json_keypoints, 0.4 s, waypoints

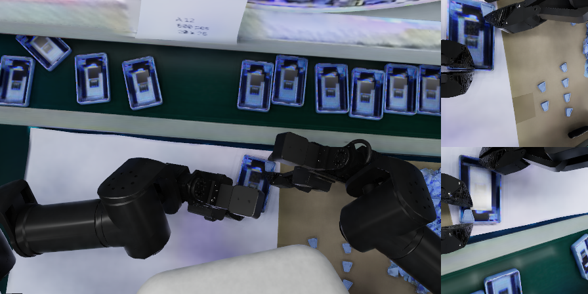R 313 -78 33, 9 49 -87, 98 -18 0, 25. L 223 -31 22, -10 -52 -85, -98 18 0, 2. Camera 185 18 953, 17 1 -98, 7 -100 0
{"right": {"points": [302.3, -137.4, 137.0, 290.6, -74.5, 33.1, 334.8, -82.4, 33.0]}, "left": {"points": [234.7, 31.3, 123.8, 212.5, -29.2, 22.0, 233.9, -33.1, 22.0]}}

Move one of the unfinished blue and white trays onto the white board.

{"right": {"points": [300.4, -137.5, 139.1, 289.1, -74.8, 35.0, 332.4, -82.4, 35.0]}, "left": {"points": [235.2, 30.6, 122.9, 213.7, -30.1, 21.2, 233.4, -33.5, 21.0]}}
